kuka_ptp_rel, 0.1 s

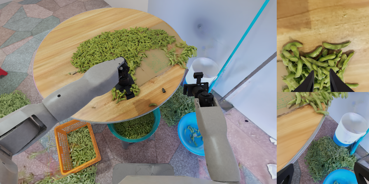R joints 5 -8 0 98 0 -39 -1, 601 -280 88, 80 -8 -60, 0 -99 14, 89. L joints 40 37 -61 -90 -40 -20 85, 551 131 107, -1 0 -100, -42 91 0, 23. Torso joints -240. Base. Camera 161 59 795, 48 -1 -88, 0 -100 1

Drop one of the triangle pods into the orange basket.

L: PTP_REL {A1 1.34, A2 -2.95, A3 -1.65, A4 3.37, A5 -0.86, A6 0.00, A7 -1.43}
L: GRIP(23.9)
